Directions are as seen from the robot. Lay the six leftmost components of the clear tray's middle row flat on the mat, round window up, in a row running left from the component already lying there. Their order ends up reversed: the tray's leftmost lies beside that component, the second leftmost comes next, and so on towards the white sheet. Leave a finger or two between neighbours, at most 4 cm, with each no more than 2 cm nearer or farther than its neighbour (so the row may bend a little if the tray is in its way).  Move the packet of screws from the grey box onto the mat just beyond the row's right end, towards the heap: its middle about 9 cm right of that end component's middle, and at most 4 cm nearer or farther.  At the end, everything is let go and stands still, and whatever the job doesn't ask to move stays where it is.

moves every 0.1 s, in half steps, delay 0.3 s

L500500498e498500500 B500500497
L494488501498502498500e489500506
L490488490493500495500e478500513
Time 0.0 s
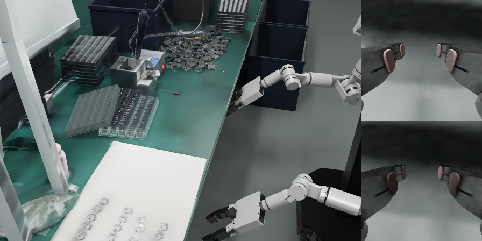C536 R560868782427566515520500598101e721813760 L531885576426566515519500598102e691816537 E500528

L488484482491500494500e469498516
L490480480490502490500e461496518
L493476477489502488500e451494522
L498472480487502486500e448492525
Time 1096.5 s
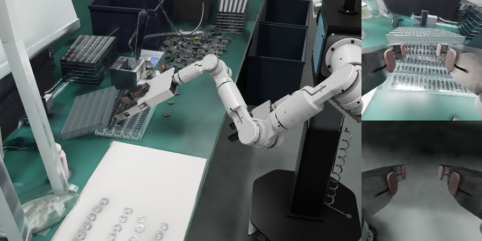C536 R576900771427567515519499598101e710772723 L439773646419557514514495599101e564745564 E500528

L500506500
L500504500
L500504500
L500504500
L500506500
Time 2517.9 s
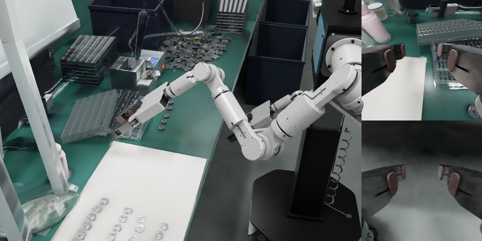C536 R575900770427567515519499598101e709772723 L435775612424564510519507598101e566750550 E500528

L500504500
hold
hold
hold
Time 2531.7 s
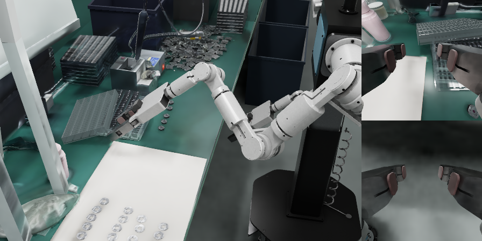C536 R576900770427567515520499598101e710772723 L436775612424564509518507598101e566750551 E500528

L498502498
L498504500
L498504500
L498504500
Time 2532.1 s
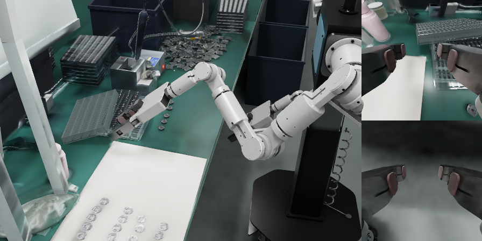C536 R576900770427567515520499598101e710772723 L437775612424564510519507598101e566750551 E500528

L498504500
L500504500
L500506500
hold
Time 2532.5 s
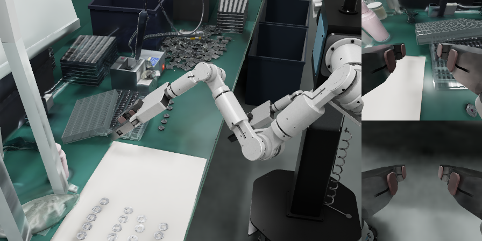C536 R576900770427567515520499598101e710772723 L436775613424564510519507598101e566750551 E500528

hold
hold
hold
L498500498
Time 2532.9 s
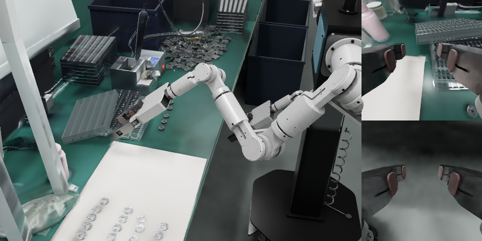C536 R576900770427567515520499598101e710772723 L436776613424564510519507598101e566750550 E500528

L496500499
hold
L498502500
L496502501
L496502499
hold
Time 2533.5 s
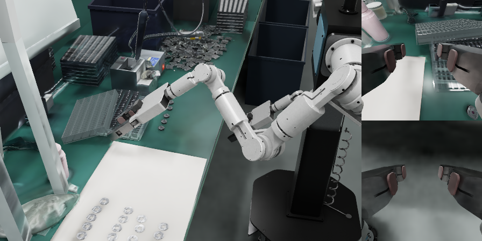C536 R576900770427567515520499598101e710772723 L436776613424564510519507598101e566750550 E500528

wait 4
L498502500
hold
hold
hold
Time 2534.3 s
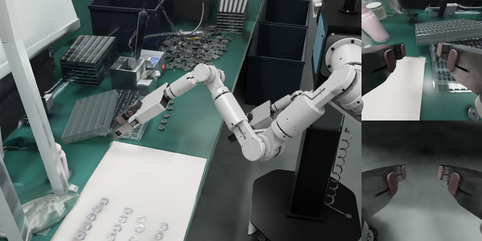C536 R576900770427567515520499598101e710772723 L435776613424564510519507598101e566750550 E500528

hold
hold
hold
hold
L500502502
L502502502
L502500500
L502500500
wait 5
L504500499
L505500497
hold
hold
hold
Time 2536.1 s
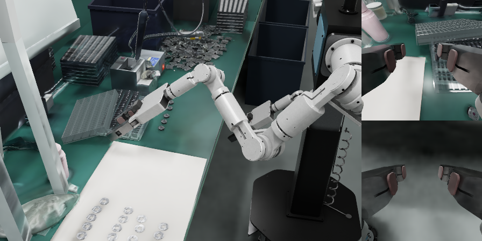C536 R576900771427567515520499598101e710772723 L436776613424564510519507598101e566750550 E500528

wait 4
L498500500
hold
L498498502
L496500503
L496500501
hold
hold
hold
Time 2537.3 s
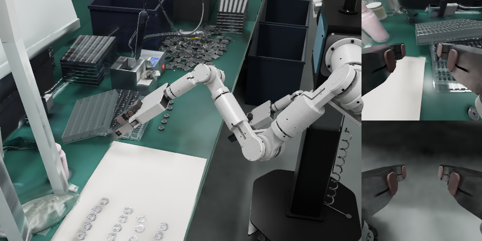C536 R576900771427567515520499598101e710772723 L435776613424564510519507598101e566750550 E500528

hold
L498502500
hold
L498502500
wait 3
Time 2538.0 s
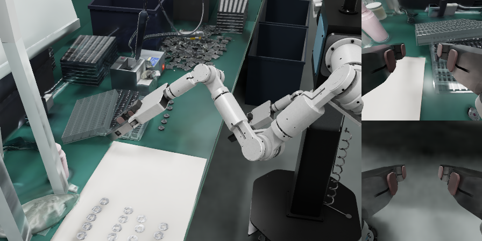C536 R576900771427567515520499598101e710772723 L435776613424564510519507598101e566750550 E500528

hold
hold
L500500502
L502500502
L502500500
L504500499
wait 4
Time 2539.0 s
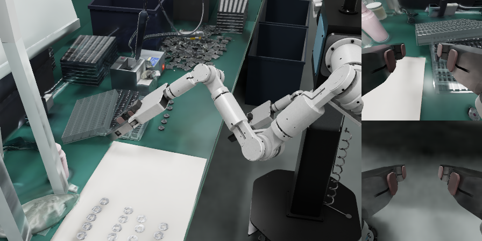C536 R576900771427567515520499598101e710772723 L435776613424564510519507598101e566750550 E500528

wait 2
L502500498500500498500
L504500497499500496500
L502498500499500496500
L500498498499500494500
hold
L498496498499500496500
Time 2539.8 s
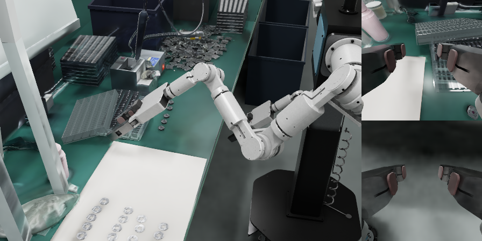C536 R576900771427567515520499598101e710772723 L436776613425565510519507598101e565749551 E500528

hold
hold
hold
hold
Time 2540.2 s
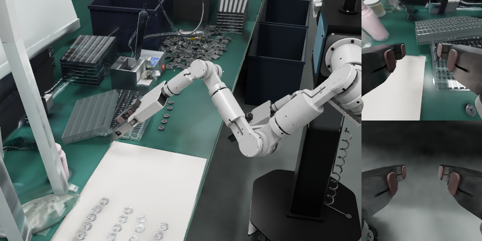C536 R576900771427567515520499598101e710772723 L435776612427567510519507598101e563747552 E500528

L500502498
L498502498
L496502501
L496502501
L498502498
L498502498
hold
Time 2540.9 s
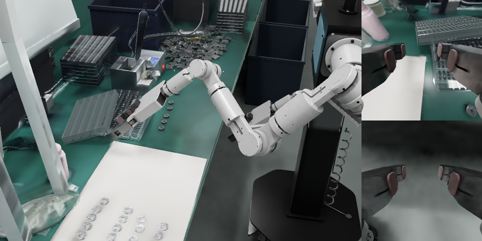C536 R576900771427567515520499598101e710772723 L435776612427568510519507598101e563746552 E500528

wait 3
L498502500
hold
L498500500
hold
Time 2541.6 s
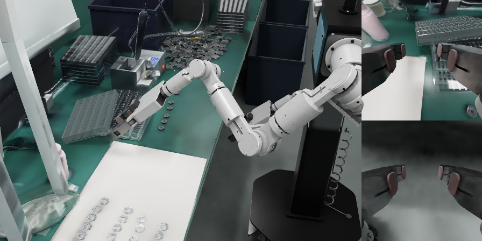C536 R576900771427567515520499598101e710772723 L434776612427568510519507598101e563746552 E500528

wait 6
L502500502
hold
hold
L504500499
hold
hold
hold
hold
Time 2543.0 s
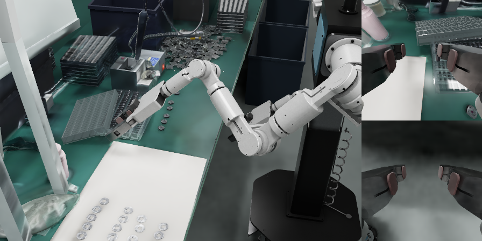C536 R576900771427567515520499598101e710772723 L435776612427568509519507598101e563746552 E500528

hold
L502502500
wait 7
L498500500
hold
L498498502
L498500500
L496500501
hold
hold
hold
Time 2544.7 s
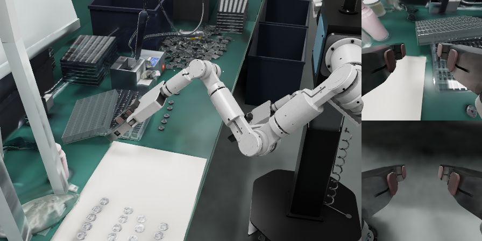C536 R576900771427567515520499598101e710772723 L434776612427568510519507598101e563746552 E500528

hold
L498500498
hold
hold
L498502500
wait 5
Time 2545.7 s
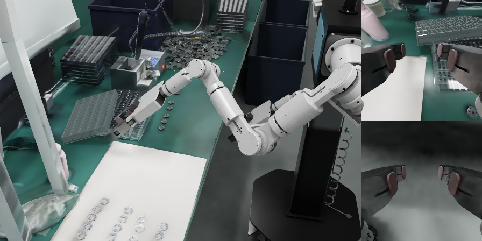C536 R576900771427567515520499598101e710772723 L434776612427568509519507598101e563746552 E500528

L498500500
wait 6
L498500500
hold
L498502500
L498502500
hold
hold
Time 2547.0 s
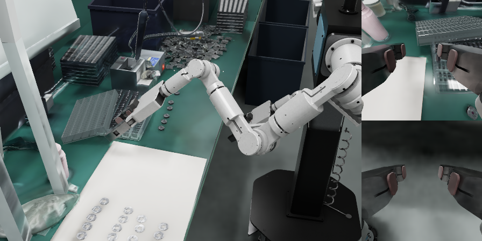C536 R576900771427567515520499598101e710772723 L434776612427568509519507598101e563746552 E500528

hold
hold
L498500500
hold
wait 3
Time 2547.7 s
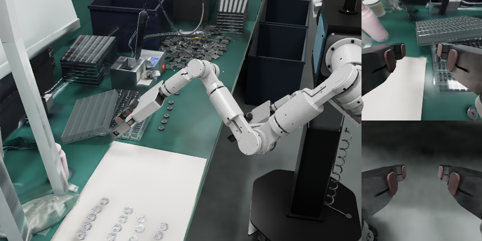C536 R576900770427567515519499598101e709772723 L434776612427568509519507598101e563746552 E500528

hold
hold
hold
hold
hold
L502502500
hold
L502500500
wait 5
L504502499
L506502499
hold
L502500500
L504500499
hold
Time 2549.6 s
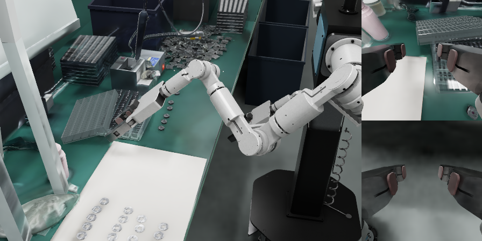C536 R576900770427567515520499598101e709772723 L434776612427568509519506598101e563746552 E500528

hold
hold
hold
hold
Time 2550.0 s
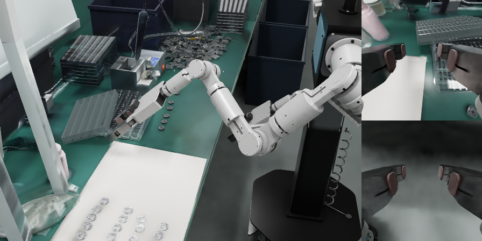C536 R576900771427567515520499598101e710772723 L435776612427568509519506598101e563746552 E500528

hold
L502500500
L504502499
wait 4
L500498500
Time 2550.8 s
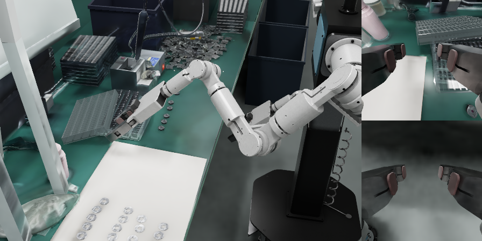C536 R576900771427567515520499598101e710772723 L435776612427568509519506598101e563747552 E500528

L502498502
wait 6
L500500498
L502502498
hold
hold
hold
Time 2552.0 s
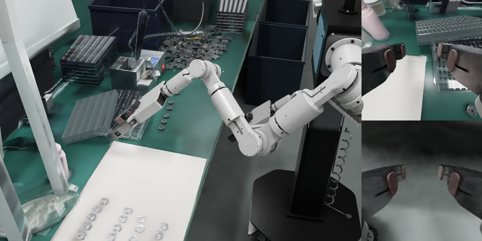C536 R576900771427567515520499598101e710772723 L435776612427568509519506598101e563747552 E500528

hold
hold
hold
hold
hold
L498500500
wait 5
L496502501
L495502503
hold
L498500500
L498500500
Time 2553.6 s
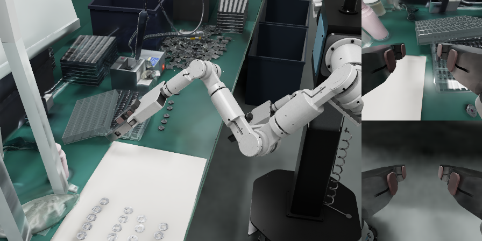C536 R576900771427567515520499598101e710772723 L435776612427568510519507598101e563747552 E500528

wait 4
L500500498
L502500498
L502500498
L502502498
L504502499
hold
hold
hold
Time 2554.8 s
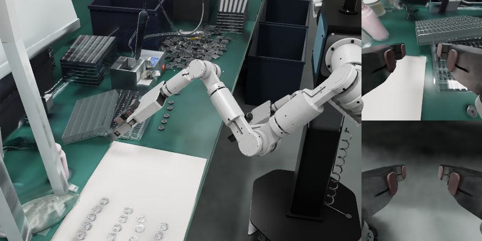C536 R576900771427567515520499598101e710772723 L435776612427568510519506598101e563746552 E500528

hold
hold
L502500500
L504500499
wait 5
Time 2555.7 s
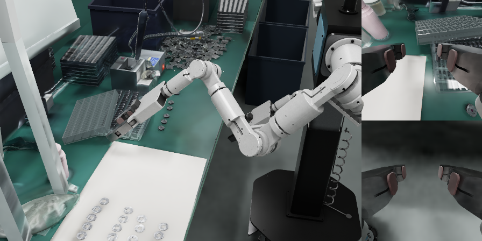C536 R576900771427567515520499598101e710772723 L435776612427568510519506598101e563747552 E500528

hold
hold
L498500500
hold
L498500502
hold
hold
hold
hold
L498500500
L496500499
L496498499
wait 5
L500502500
L502502502
L504502499
hold
L502500500
hold
hold
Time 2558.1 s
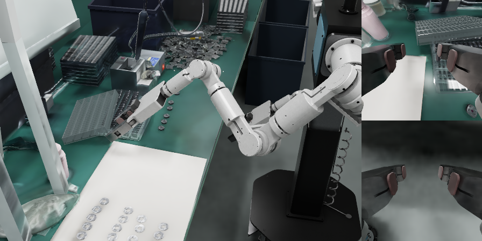C536 R576900771427567515520499598101e710772723 L435776612427568509519507598101e563747552 E500528

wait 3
L502498502
L504498499
hold
L502500500
hold
hold
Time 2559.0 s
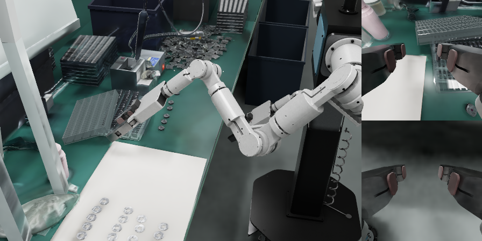C536 R576900771427567515520499598101e710772723 L436776612427568509519506598101e563747552 E500528

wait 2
L500498502
L498496502
L498494500
L498490500
L500490502
L502490500
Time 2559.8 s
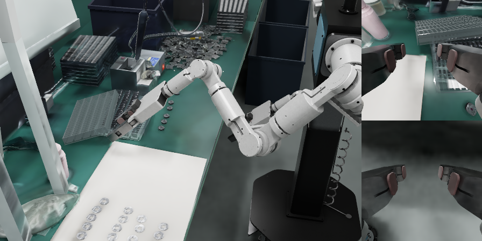C536 R576900771427567515520499598101e710772723 L436776612427568509519507598101e563747552 E500528

L504492499
L504498499
L500500500
L498502500
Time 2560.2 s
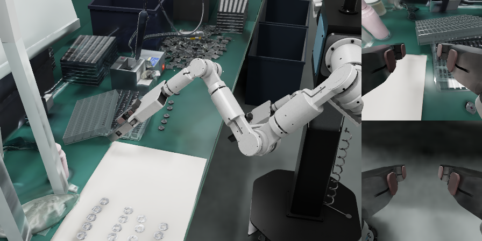C536 R576900771427567515520499598101e710772723 L436775611428569509519507598101e563746552 E500528

hold
L498502500
L498504500
L498504500
L500504500
L500504500
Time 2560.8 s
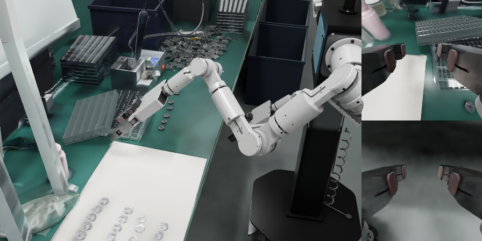C536 R576900771427567515520499598101e710772723 L436775612427568509519507598101e563746552 E500528

L498504500
hold
hold
hold
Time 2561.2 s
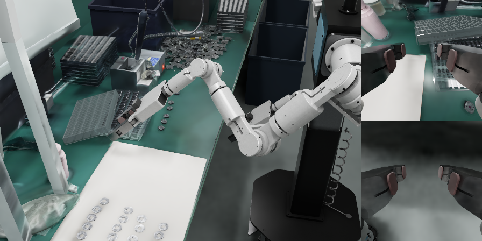C536 R576900771427567515520499598101e710772723 L436776612428568510519507598101e563747552 E500528

hold
L500502500
L498502500
L498502500
L498504500
L498504500
L498502500
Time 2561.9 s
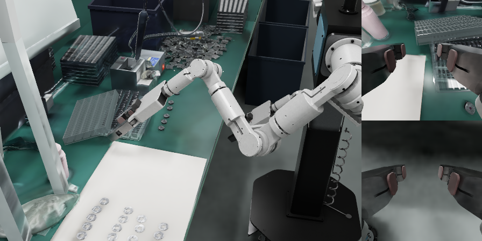C536 R576900771427567515520499598101e710772723 L436776612427568510519506598101e563747552 E500528

hold
hold
hold
hold
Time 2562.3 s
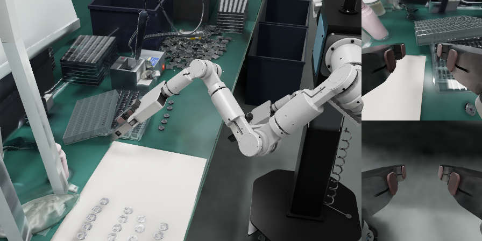C536 R576900771427567515520499598101e710772723 L436776612427568510519506598101e563747552 E500528

L500502498
hold
L502502498
hold
L502502500
L502500500
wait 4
L502500500
L504500501
L504500501
hold
hold
hold
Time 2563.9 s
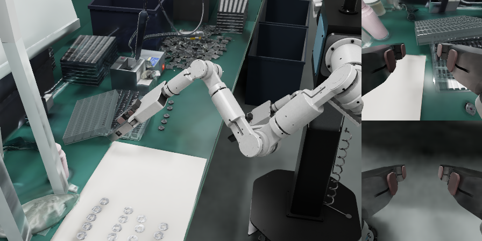C536 R576900771427567515520499598101e710772723 L436776612427568510519506598101e564747552 E500528

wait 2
L502498498
L502494498
L500490500
L500488500
L500484502
L500480502
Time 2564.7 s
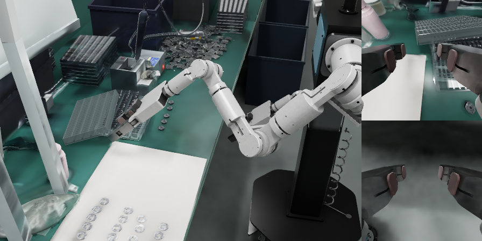C536 R576900771427567515520499598101e710772723 L437776612427568509519507598101e563747552 E500528

L500476500
L500472500
L500482500
L498494502
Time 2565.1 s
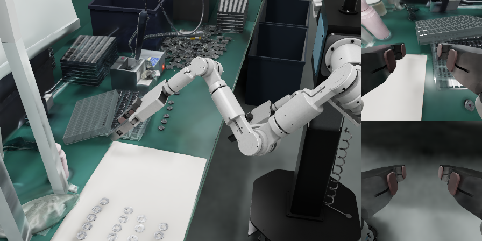C536 R576900771427567515520499598101e710772723 L437773611428569509519507598101e562746552 E500528

hold
hold
hold
R499492506502498502500e506500509
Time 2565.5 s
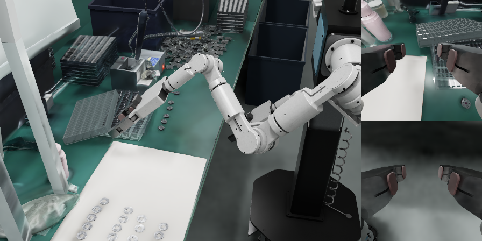C536 R576900771427567515520499598101e711772725 L437771611428569509519507598101e562744553 E500528

R497472517505486503500e526498540
R503454516509472504500e549492580
R527454503511458502500e566480607
R557464468505450497500e570468625
R592490437504446487500e568456625
R623512429500448480500e556450617
